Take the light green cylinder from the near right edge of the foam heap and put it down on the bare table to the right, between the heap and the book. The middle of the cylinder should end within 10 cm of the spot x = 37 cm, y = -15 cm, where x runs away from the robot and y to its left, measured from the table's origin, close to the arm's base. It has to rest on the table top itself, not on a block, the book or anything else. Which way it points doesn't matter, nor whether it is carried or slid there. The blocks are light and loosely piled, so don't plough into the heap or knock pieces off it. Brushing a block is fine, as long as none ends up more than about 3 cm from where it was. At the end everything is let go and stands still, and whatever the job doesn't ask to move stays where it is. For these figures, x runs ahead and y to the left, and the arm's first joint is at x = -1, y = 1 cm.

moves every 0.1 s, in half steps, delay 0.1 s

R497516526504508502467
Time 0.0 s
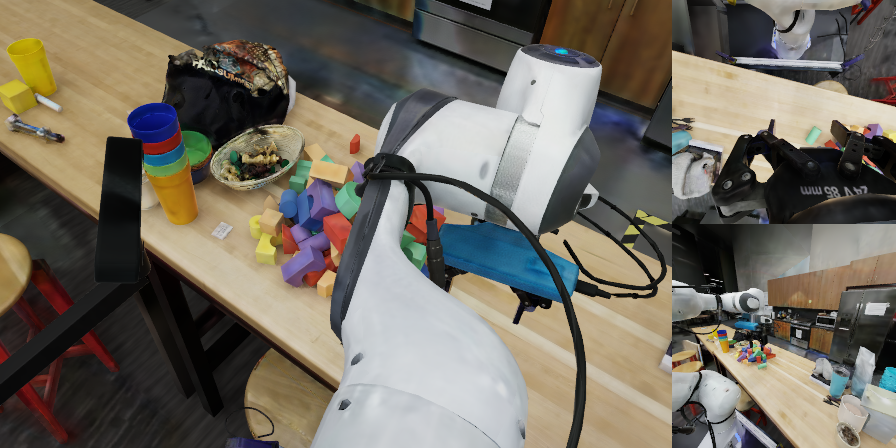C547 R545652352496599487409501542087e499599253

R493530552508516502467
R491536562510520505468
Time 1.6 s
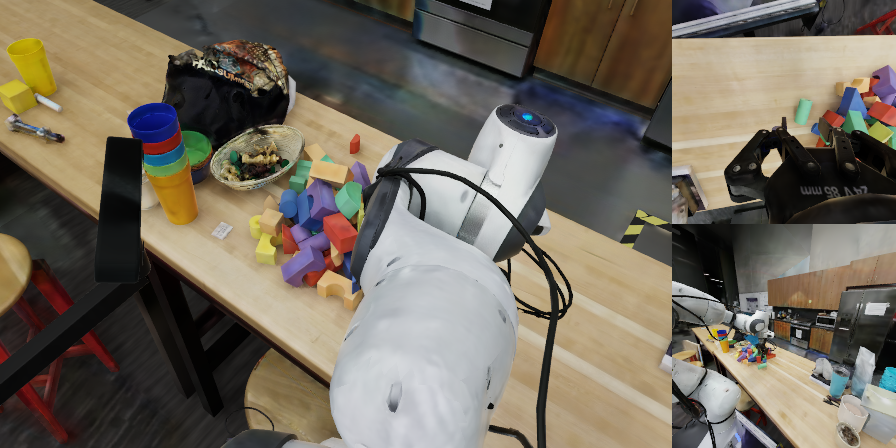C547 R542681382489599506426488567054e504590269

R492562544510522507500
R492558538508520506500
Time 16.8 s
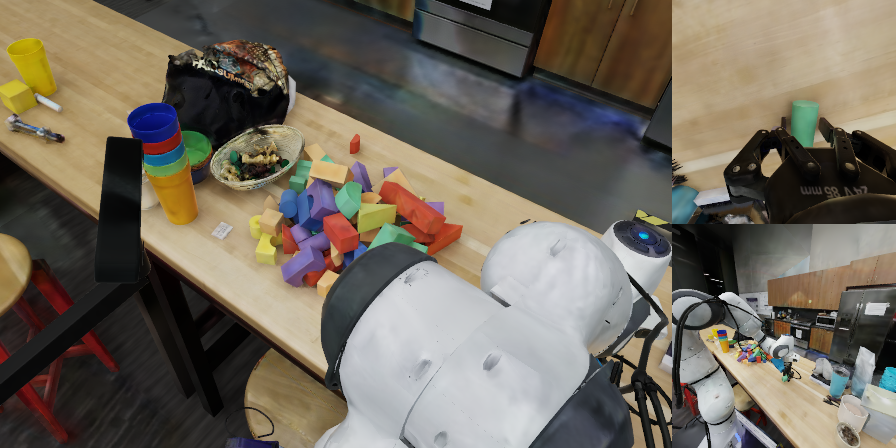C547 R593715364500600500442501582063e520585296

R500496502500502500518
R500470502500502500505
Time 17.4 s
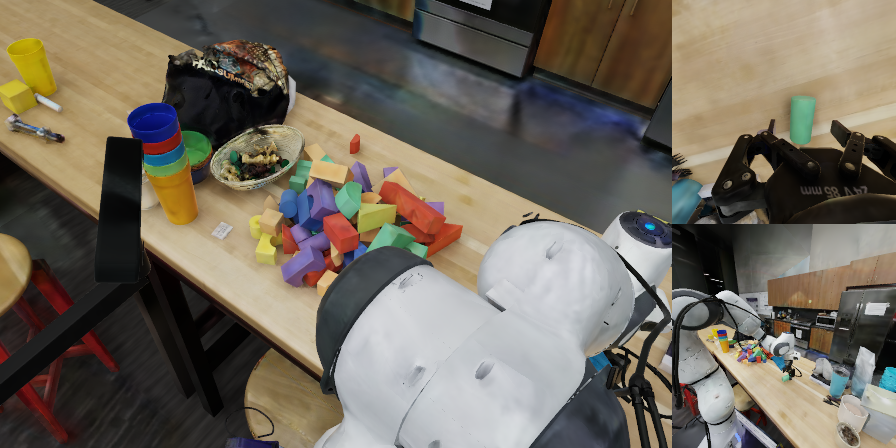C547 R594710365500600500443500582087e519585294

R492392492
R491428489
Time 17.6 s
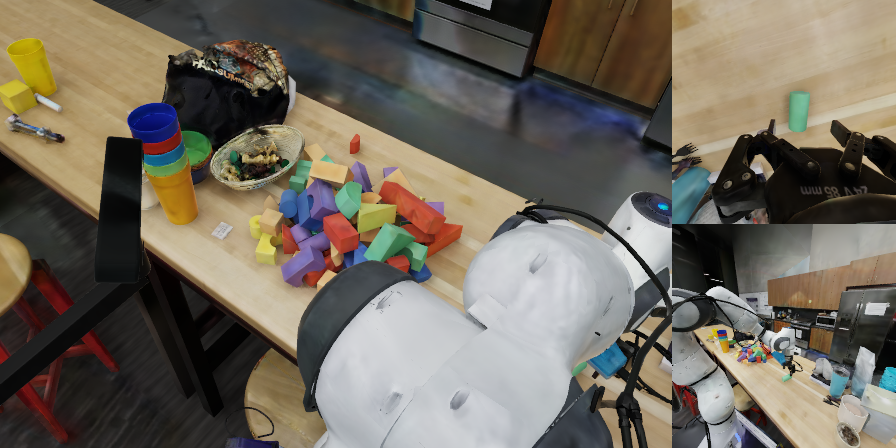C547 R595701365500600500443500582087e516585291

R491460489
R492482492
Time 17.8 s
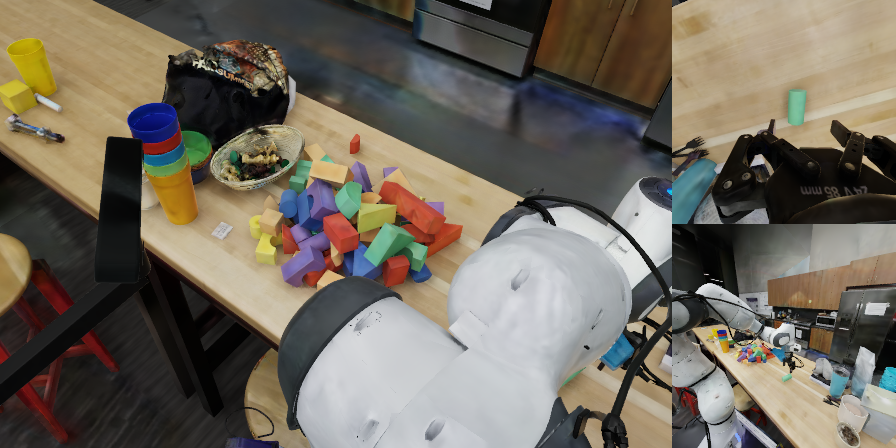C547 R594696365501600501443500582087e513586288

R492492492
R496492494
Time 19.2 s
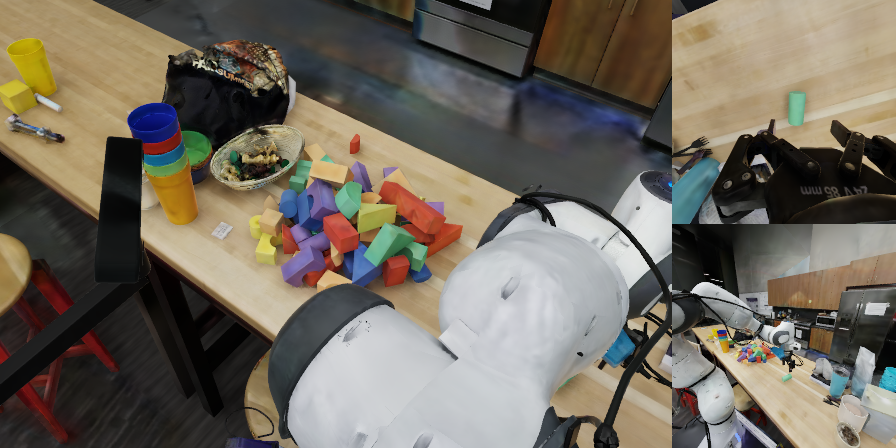C547 R593694364501600500443501582087e512586287

hold
hold
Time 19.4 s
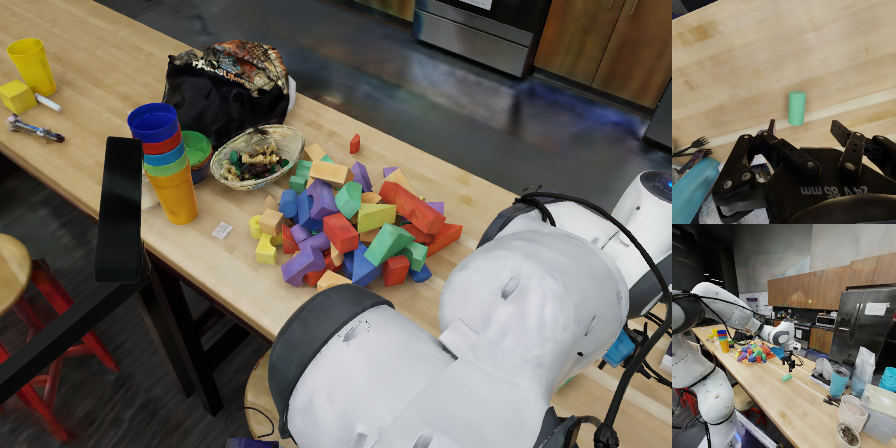C547 R593694364501600500443501582087e512586287

hold
hold
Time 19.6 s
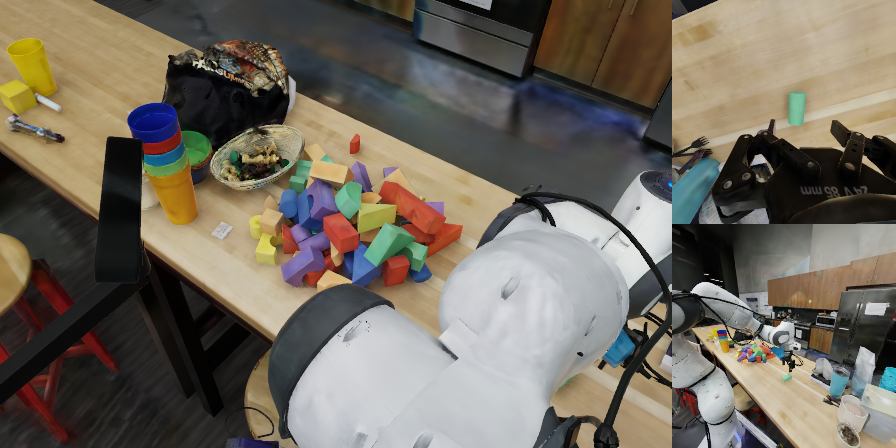C547 R593694364501600500443501582087e512586287

hold
hold
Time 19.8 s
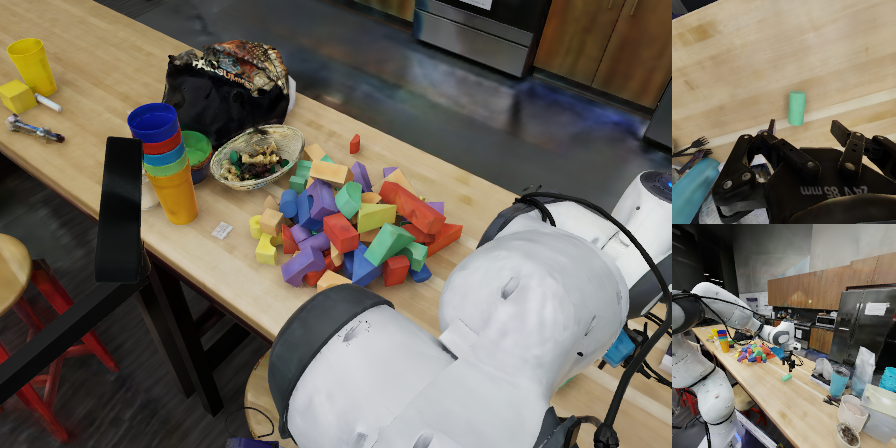C547 R593694364501600500443501582087e512586287

hold
hold
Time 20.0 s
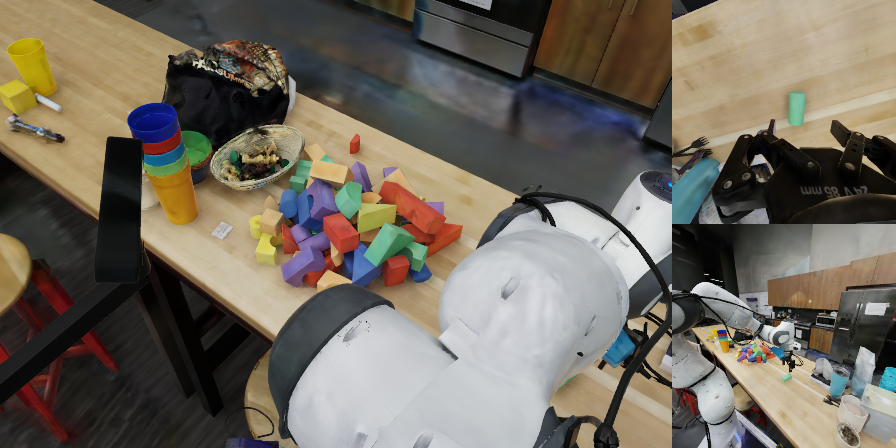C547 R593694364501600500443501582087e512586287

done
